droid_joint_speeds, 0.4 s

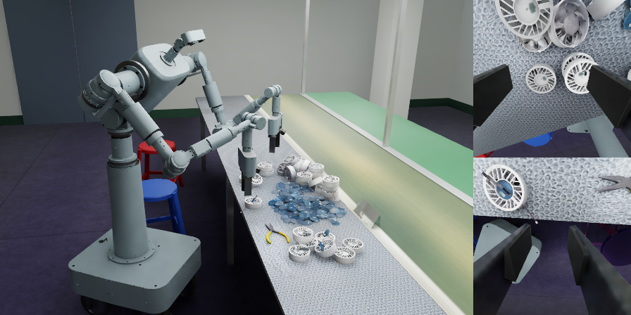R joints -2 88 -148 82 -143 104 27, 476 -118 122, 0 0 -100, 52 -85 0, 43. L joints -155 -88 101 -112 -6 131 -15, 448 421 135, -1 2 -100, 2 -100 -2, 88. Camera 999 -1675 866, -32 88 -34, 94 34 0

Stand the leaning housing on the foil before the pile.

[-0.02, -0.04, 0.12, 0.09, -0.04, 0.11, -0.06, 0.51, 0.00, 0.00, 0.00, 0.00, 0.00, 0.00, 0.00, 0.00]
